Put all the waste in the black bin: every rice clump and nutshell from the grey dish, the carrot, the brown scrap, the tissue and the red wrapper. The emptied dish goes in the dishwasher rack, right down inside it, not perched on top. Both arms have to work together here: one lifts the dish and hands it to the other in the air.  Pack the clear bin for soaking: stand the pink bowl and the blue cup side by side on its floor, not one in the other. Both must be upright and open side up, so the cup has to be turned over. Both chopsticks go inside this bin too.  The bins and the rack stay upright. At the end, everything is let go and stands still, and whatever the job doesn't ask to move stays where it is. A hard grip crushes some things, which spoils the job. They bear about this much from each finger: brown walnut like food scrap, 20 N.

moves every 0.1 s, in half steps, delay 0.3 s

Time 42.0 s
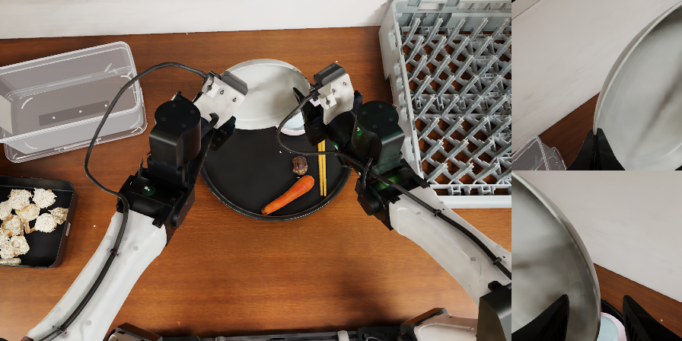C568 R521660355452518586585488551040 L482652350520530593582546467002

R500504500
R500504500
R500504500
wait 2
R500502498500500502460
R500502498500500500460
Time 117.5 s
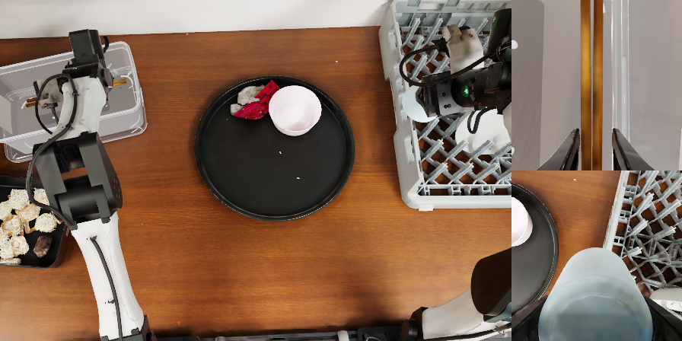C568 R580665353488587548597501523064 L393717389442574534479446582026

L503414490506500503500
L505390484508500503500
L507356469510500503500
L510338459510500503500
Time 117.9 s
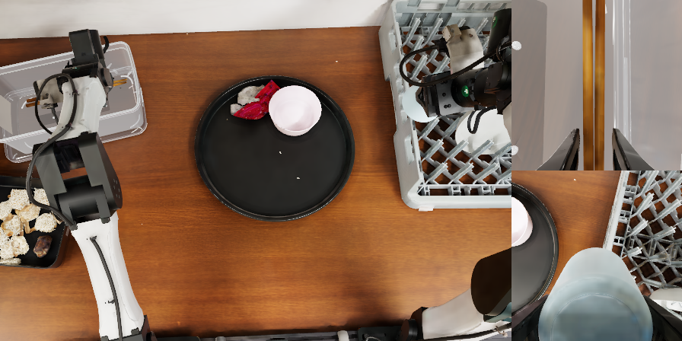C568 R580665353488587548597501523064 L394716388443575533479448583026

L510356459510500503500
L509382467510500503500
L508428473
L506458479
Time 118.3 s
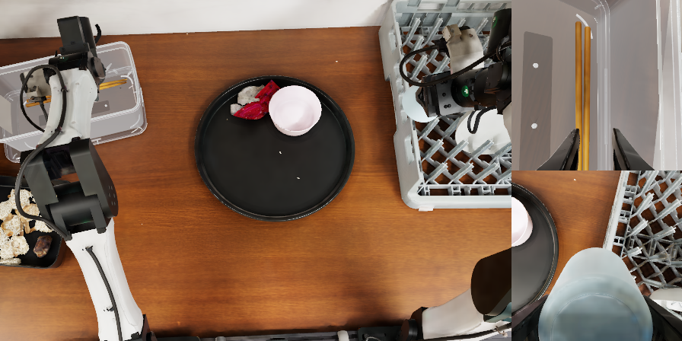C568 R580665353488587548597501523064 L395697383442574535479445581026

L505474484
L505474486
L503472488
L503468490
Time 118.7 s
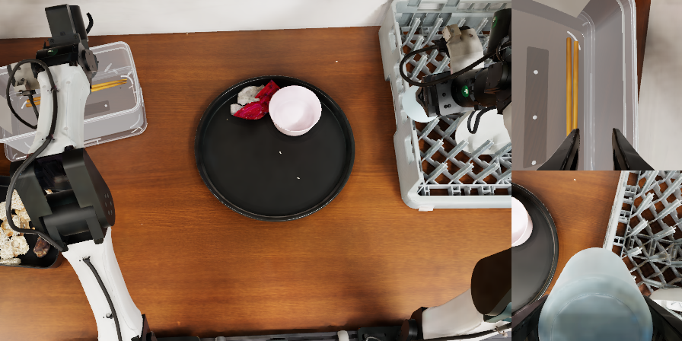C568 R580665353488587548597501523064 L395691381442573536480444581026

L503466492
L503466492
L503466492
L503466492
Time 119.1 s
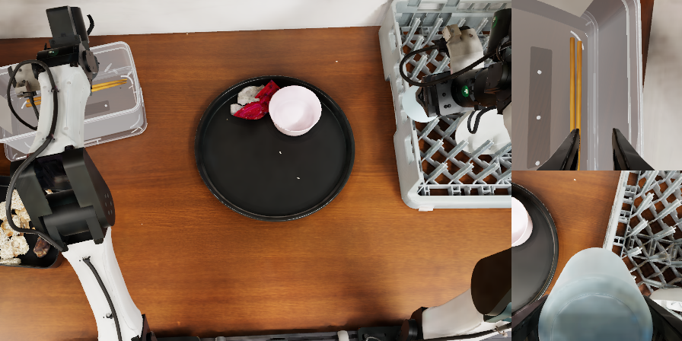C568 R580665353488587548597501523064 L395692381442574535479445581026

L503466492
L503470492
L503478494
L502492496
hold
L502506498
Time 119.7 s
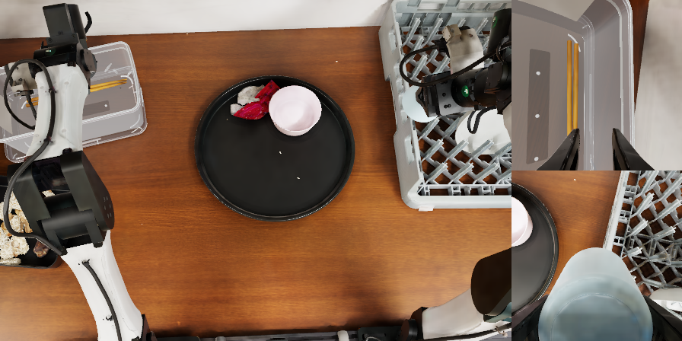C568 R580665353488587548597501523064 L396687380442572537480443580026

L502504498
L502504500
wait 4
L510500497496504500500
L518498496494510503500
L540492495488524505500
L558484493483534508500
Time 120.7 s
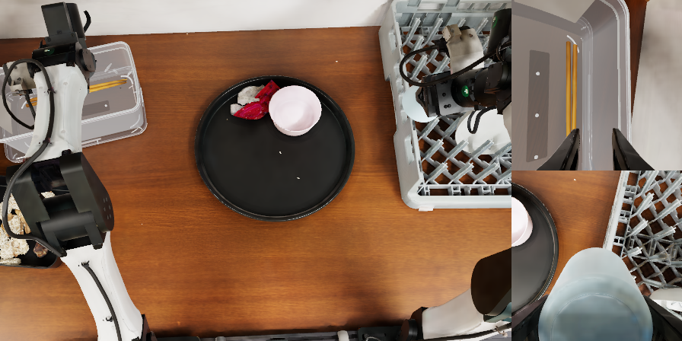C568 R580665353488587548597501523064 L396687380442573537480444580026

L578474497483546508500
L588474496481552508500
L590480494479554508500
L588486492477556510500
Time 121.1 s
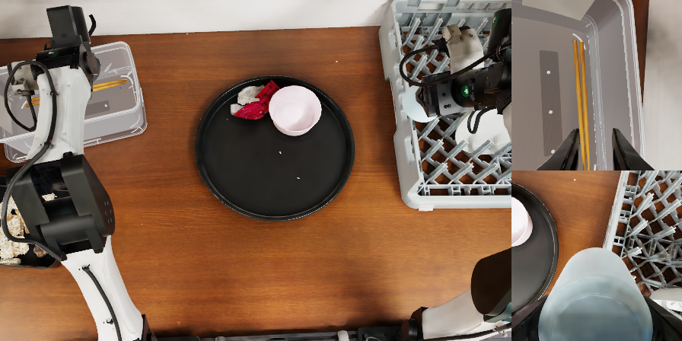C568 R580665353488587548597501523064 L402686378444574537491450586026

L588492492475556510500
L587494490475556510500
L588494492477556510500
L587494490479556510500
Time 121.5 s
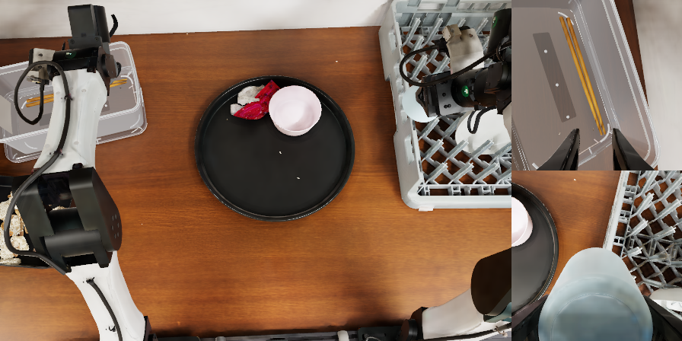C568 R580665353488587548597501523064 L415683376451576543516460590026

L587494490481558512500
L587498488481558512500
L587500488481558512500
L587500488481558512500
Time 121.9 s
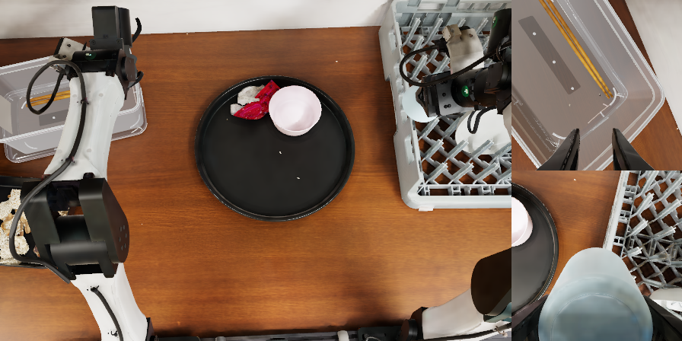C568 R580665353488587548597501523064 L429681373460579547545473585026

L587504488481558512500
L587504488483558514500
L587506486483558514500
L587506486483558514500
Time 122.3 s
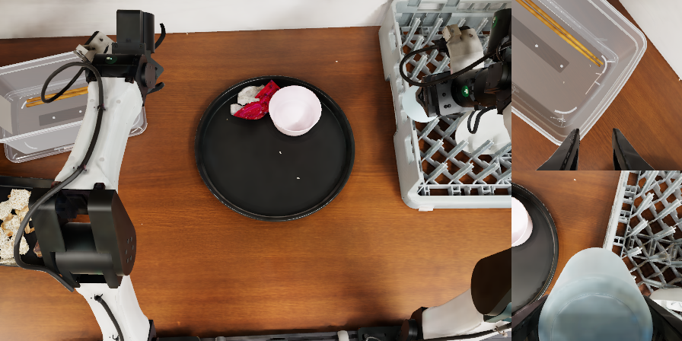C568 R580665353488587548597501523064 L440681372467581549566482573026

L587506486485558513500
L587508486485558513500
L587508484487558511500
L587510484487558511500
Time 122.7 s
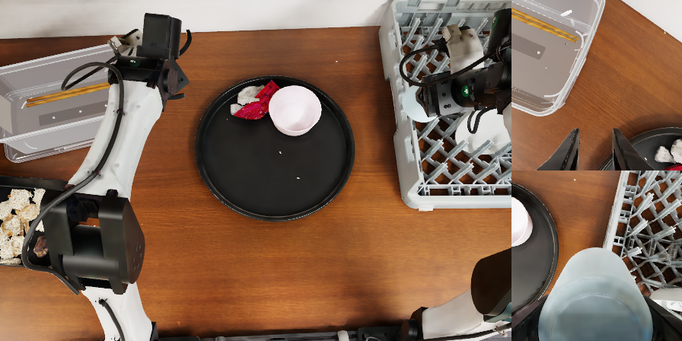C568 R580665353488587548597501523064 L453682369475583550584493553026

L587510484487558513500
L587512484487558513500
L589514486489560513500
L589516488491560511500
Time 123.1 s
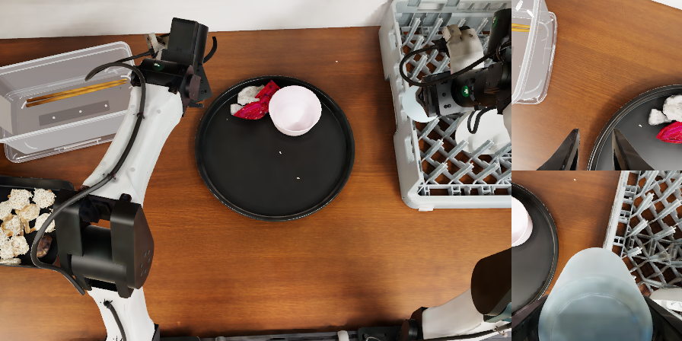C568 R580665353488587548597501523064 L465683367483585549596503528026

L589520490491560511500
L589524490489558513500
L589530490489558513500
L592534494489560513500
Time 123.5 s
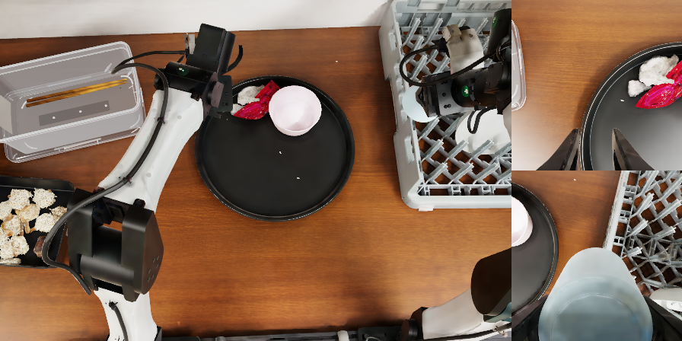C568 R580665353488587548597501523064 L477684364491587549599510500026

L592540496489560513500
L592540494491560513500
L594542494491560511500
L596540494491560511500
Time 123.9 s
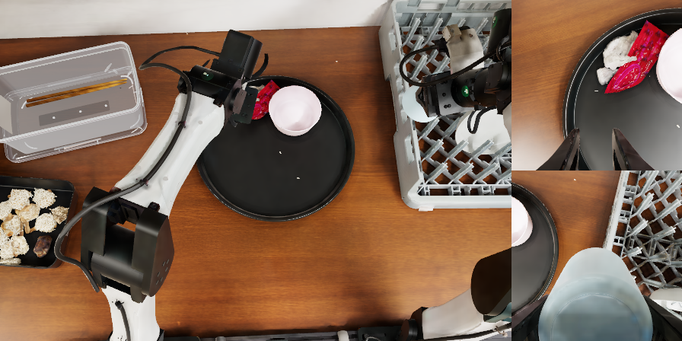C568 R580665353488587548597501523064 L489686361498588547594517472026

L596542494493560511500
L596544492493560511500
L597546490493554509500
L595548490495546506500
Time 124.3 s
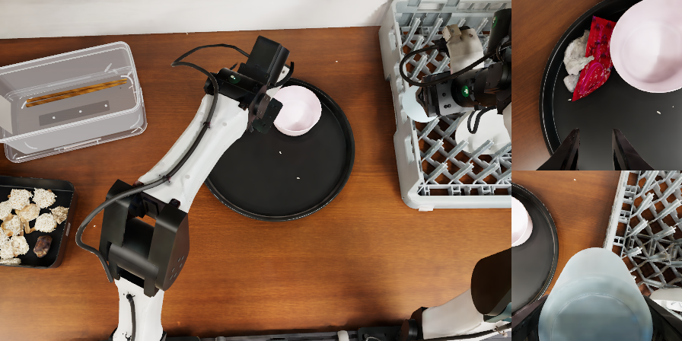C568 R580665353488587548597501523064 L502689359504590544581522446026

L589546488494538505500
L574542492494530503500
L562536497496522500500
L552534497496514498500
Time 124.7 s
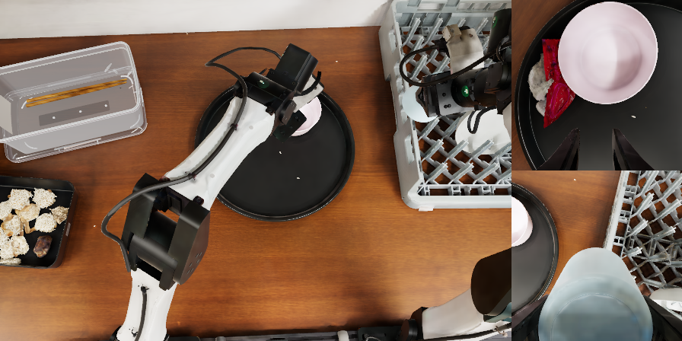C568 R580665353488587548597501523064 L514694357510591541565525428026

L548534496496510498500
L546534496496508498500
L542532498496508498500
L538530501496506498500
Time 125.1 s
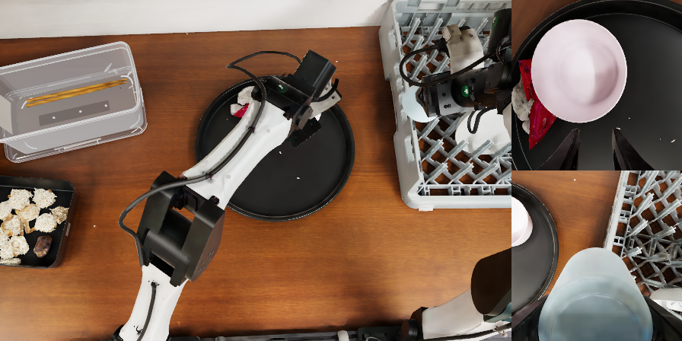C568 R580665353488587548597501523064 L521696356512591540559526424026

L534530499496506498500
L534530497496506498500
L536532497494504499500
L532530499496504498500
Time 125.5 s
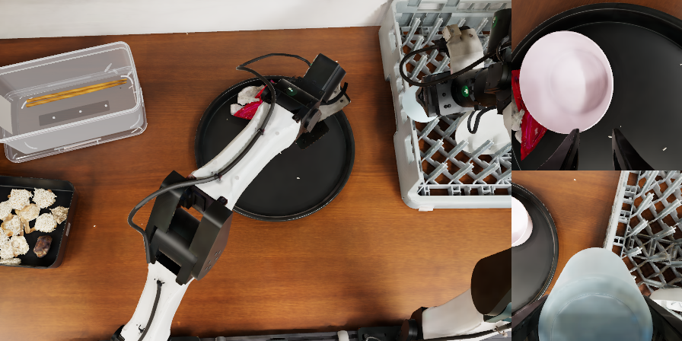C568 R580665353488587548597501523064 L524697356513591539558526422026

L524530500496504496500
L520528500496502496500
L518528500
L518526500
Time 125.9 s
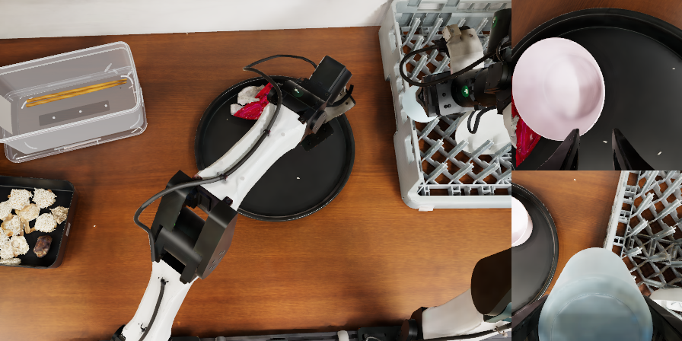C568 R580665353488587548597501523064 L526698355513591539556526421026

L516526501
L518526500
L518526500
L518526500
L518526500
L518526500
L516524501
L514516501
L510502501
L508496503
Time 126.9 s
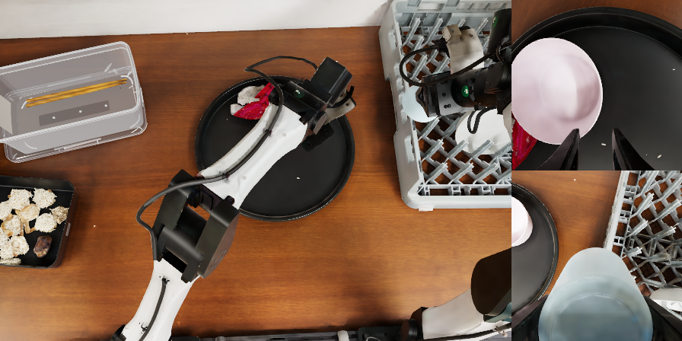C568 R580665353488587548597501523064 L527701355513592537556524421026

L508494503
L506494503
L506494503
L506494503
L506494503
L506494503
L506494503
L506496501
L504500502
hold
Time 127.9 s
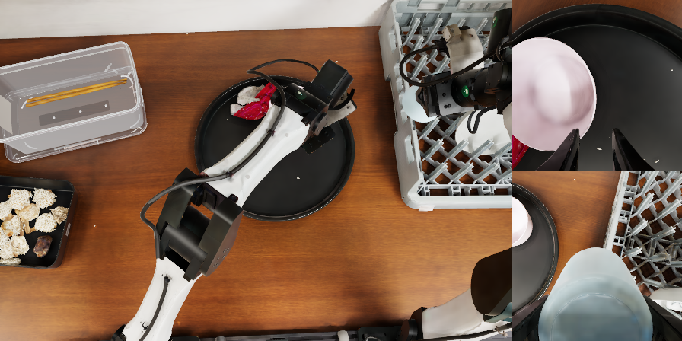C568 R580665353488587548597501523064 L528701355514592537556524421026

hold
hold
L504510504500500500511
L507518507500500500511
L507534513500500500505
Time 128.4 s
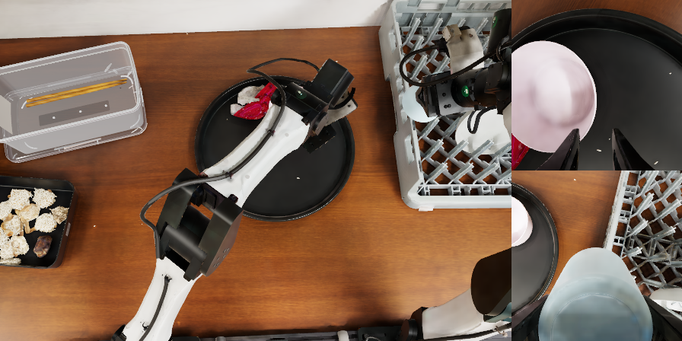C568 R580665353488587548597501523064 L528701355514592537556524421026

L507542515
L505542516500500500500
L501526510
L499518508
